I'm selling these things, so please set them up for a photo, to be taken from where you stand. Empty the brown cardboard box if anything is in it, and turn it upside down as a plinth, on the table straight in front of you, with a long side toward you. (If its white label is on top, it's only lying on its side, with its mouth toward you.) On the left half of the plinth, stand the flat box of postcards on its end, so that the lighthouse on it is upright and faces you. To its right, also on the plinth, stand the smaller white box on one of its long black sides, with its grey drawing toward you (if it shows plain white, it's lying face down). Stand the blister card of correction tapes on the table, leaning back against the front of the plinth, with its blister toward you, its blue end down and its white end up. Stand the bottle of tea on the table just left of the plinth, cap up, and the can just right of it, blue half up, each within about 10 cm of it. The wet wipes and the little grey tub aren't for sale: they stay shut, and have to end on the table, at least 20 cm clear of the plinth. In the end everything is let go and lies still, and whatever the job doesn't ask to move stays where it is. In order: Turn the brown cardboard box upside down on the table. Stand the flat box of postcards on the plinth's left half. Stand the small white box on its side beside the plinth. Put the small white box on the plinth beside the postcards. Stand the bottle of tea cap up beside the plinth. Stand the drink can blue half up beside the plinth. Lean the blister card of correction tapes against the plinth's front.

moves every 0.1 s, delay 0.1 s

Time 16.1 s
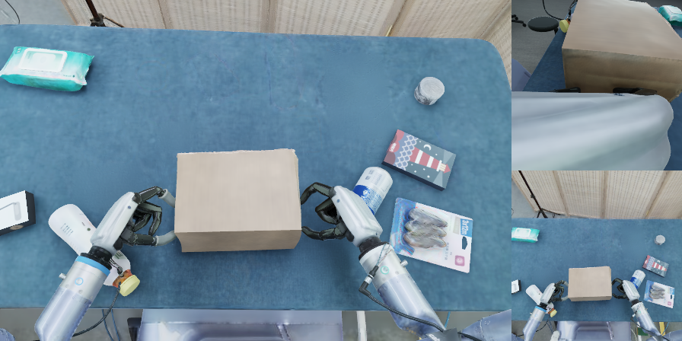C567 R530664298409541499497496600042e597591255 L469663295598519506495495600041e413598257

R493480501483498510500 L504480504485502492500
R493481501483499510500 L504482504485501492500
R494482501484499510500 L505483503485500492500
R494484502484500510500 L505484505485500492500e496464509
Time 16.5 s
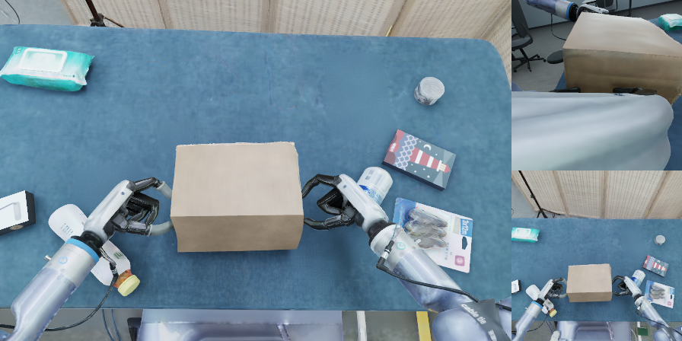C567 R530656299403523492497523597042e600574259 L469655297600507504495522597041e410581264

R494486504484501509500 L505485507484500492500e497463507
R493487507484502509500 L505487510484499492500
R494488509484502509500 L506489511485499493500
R494490512484503508500 L506491512485498493500
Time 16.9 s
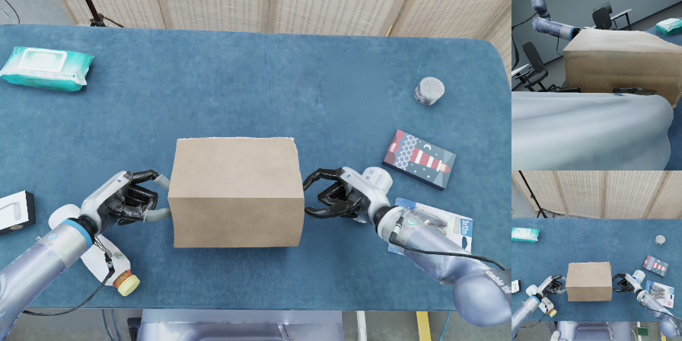C567 R530651303400507495498545589042e600563259 L469650302600496508495545589041e409567267

R494491513485503508500 L506491514485498493500
R494493514485504508500 L506493515485498494500
R495495514484504507500 L507494516486498495500
R496497515484505507500 L508496517486498495500
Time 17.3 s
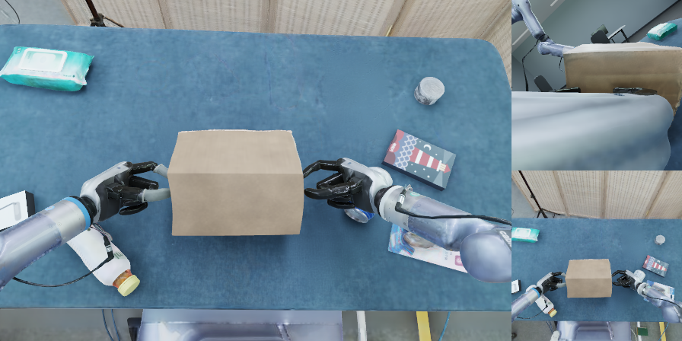C567 R529649309400496502499563578042e601559259 L468649307598490516494563578041e412557269

R496498517485506506500 L508497517486498495500
R495500516484506506500 L507499517486497495500
R494501516484507506500 L507501517485497496500
R495503516484508506500 L507503517486497496500
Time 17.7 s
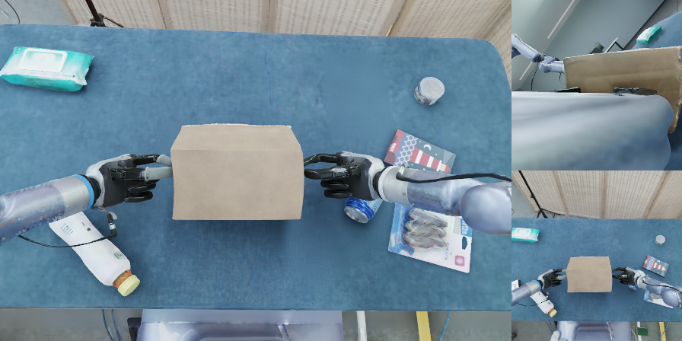C567 R530650317402489517501581559042e602563258 L469649316594486530494582557041e413552269

R493504515484508506500 L506503514488498497500
R493501508490504504500 L505504507493500499500
R494502506490504503500 L506506506493502501500
R494505510486508504500 L506507511487497498500
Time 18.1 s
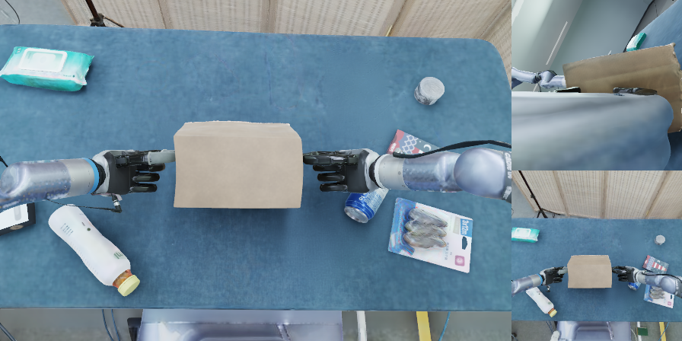C567 R530652321405488528501589545042e599566260 L469651321591487538494589544041e416552270

R495509512484509504500 L507510509487500498500
R495512509484508504500 L507513506486499498500
R495513504486507503500 L506515502488499498500
R494513501489505502500 L506514500491500499500
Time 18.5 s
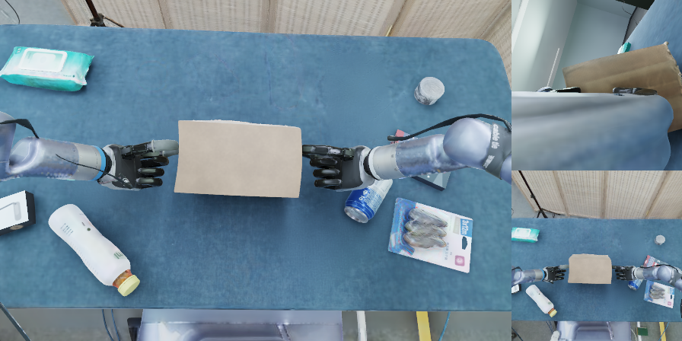C567 R530656327411491545502597524041e593570265 L469656327587493549495597523041e431554277

R494512497494502502500 L507512497494500499500
R494511495497499501500 L507510495498502499500
R499506494 L503506494
R502502494 L498503494
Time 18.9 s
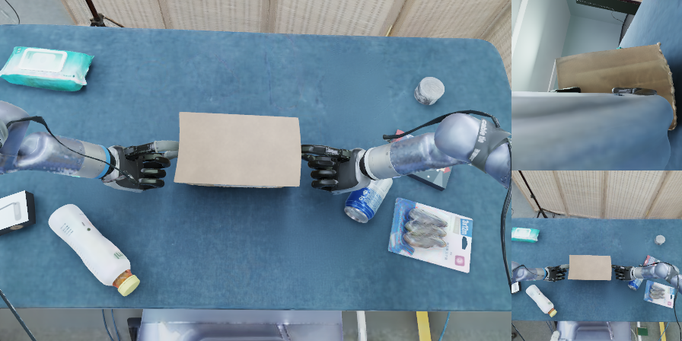C567 R530660328412493547502598519041e591573266 L469659328586495550494598519040e434558278

R504500497 L496500497
R503499499 L496500499
R504499500 L495500500
R505499500 L494499500
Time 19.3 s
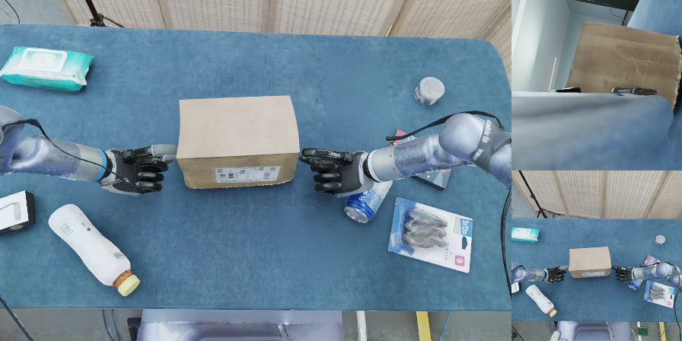C567 R531661326411493546501598518041e592574266 L468660326587494549496598518040e433560278

R507499501 L492499501
R506498500 L492499502
R504499500 L495499501
L498499501
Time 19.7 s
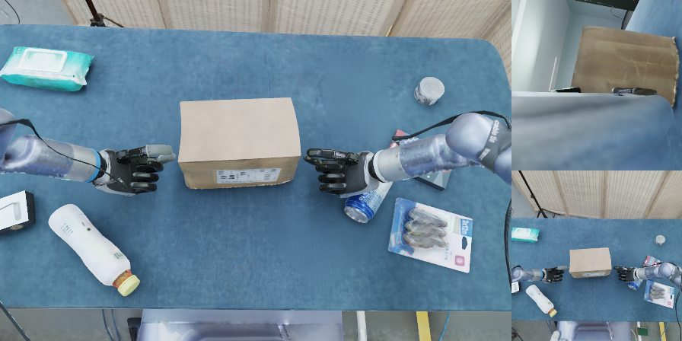C567 R534661326412493546501598518041e592575265 L465660326587495549496598518040e432560278

hold
R498499499
R498499499
hold
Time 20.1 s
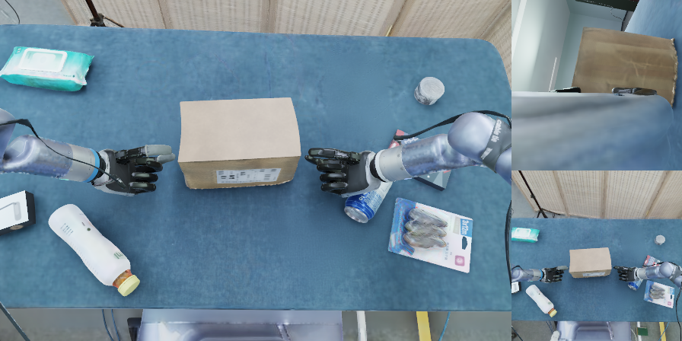C567 R534660327412493546501598518041e593574265 L465660326587495549496598518040e431560278

hold
hold
R507492497502499496505 L490496498503501503500
R513485495504497491505 L479493495505503506500
R511479493507495486510 L475490494506503508506
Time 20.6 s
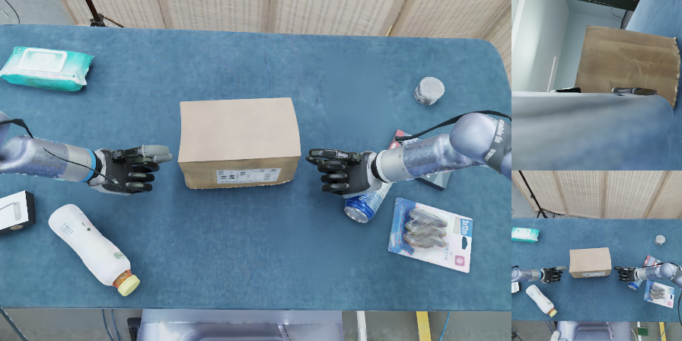C567 R535658325411495545504598519041e593570265 L462659325588496546494597521040e430558277

R504475491509494484510 L477488493507503509506
R501473488509492483513 L479487492508503510507
R502473488509492483511 L480485493509504510507
R505476491509492483514 L479485493509503511508
